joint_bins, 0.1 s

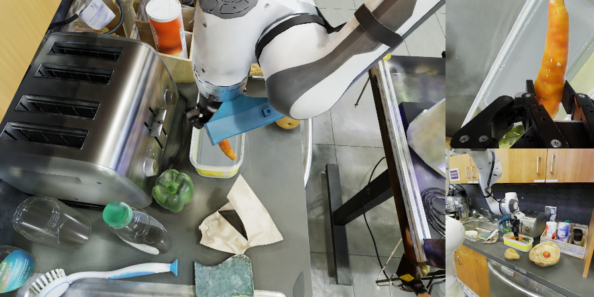R joints 12 14 -7 -134 -12 151 77, 534 31 61, 7 -12 -99, 88 47 1, 34. Camera 497 376 607, 3 -46 -89, -100 -7 0

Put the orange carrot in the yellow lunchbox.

128 129 128 128 128 129 128 1
